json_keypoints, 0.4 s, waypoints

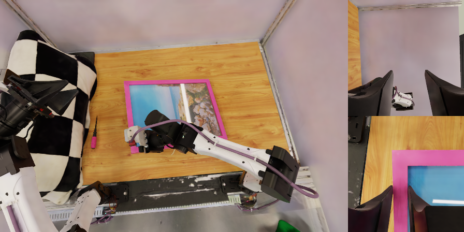R 168 103 149, -11 79 -61, 99 10 -5, 21. L 291 248 447, 75 -67 -3, 0 -3 100, 44. Camera 59 -8 844, 32 -2 -95, -8 -100 -1
{"right": {"points": [181.9, 8.9, 221.9, 148.0, 101.2, 150.2, 188.5, 105.4, 148.1]}, "left": {"points": [201.2, 328.3, 450.0, 290.9, 247.3, 479.0, 290.6, 249.5, 415.1]}}

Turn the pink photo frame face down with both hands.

{"right": {"points": [182.2, -5.2, 264.6, 160.7, 100.1, 210.2, 180.6, 101.9, 209.5]}, "left": {"points": [201.2, 328.3, 450.0, 290.8, 247.3, 479.2, 290.7, 249.5, 414.9]}}
